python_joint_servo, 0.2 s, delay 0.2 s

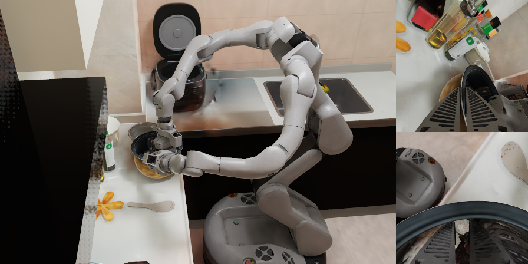R joints 30 -18 -105 -79 12 -23 59, 510 42 38, 0 17 -99, 82 57 10, 30. L joints 28 47 21 -85 -91 58 -9, 589 96 135, 41 -76 -49, -25 -62 74, 10. Camera 533 1569 1281, -9 -82 -56, -99 11 0
right.servo_j([0.530, -0.319, -1.830, -1.379, 0.207, -0.396, 1.038])
right.gripper.move(0.030)
left.servo_j([0.481, 0.816, 0.372, -1.490, -1.588, 1.012, -0.164])
left.gripper.move(0.010)

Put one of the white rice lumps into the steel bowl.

right.servo_j([0.637, -0.453, -1.820, -1.524, 0.222, -0.406, 1.091])
left.gripper.move(0.005)
